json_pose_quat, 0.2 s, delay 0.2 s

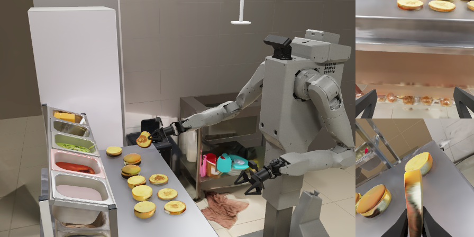R 713 -373 72, 98 0 -19, -10 -86 -50, 15. L 451 245 17, 93 -1 -35, 0 -100 2, 89. Base. Camera 1274 1470 895, -35 -87 -34, -93 37 0
{"right": {"position": [0.713, -0.373, 0.072], "rotation": [0.167, -0.742, 0.204, -0.616], "gripper": 0.015}, "left": {"position": [0.451, 0.245, 0.017], "rotation": [0.009, 0.823, 0.006, 0.568], "gripper": 0.089}, "base": [0.000, 0.000, 0.000]}

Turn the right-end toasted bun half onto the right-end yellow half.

{"right": {"position": [0.715, -0.384, 0.080], "rotation": [-0.095, -0.758, -0.100, -0.637], "gripper": 0.014}}
